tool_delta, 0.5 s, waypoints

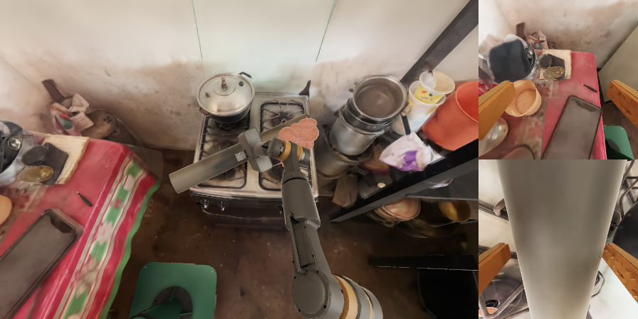R 16 680 362, -23 87 43, -40 -49 77, 72. L -906 403 74, 3 65 76, 100 1 -5, 72. Camera 867, -2 90 44, 100 2 0

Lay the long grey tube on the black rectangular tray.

R500500504491500501500 L500500500
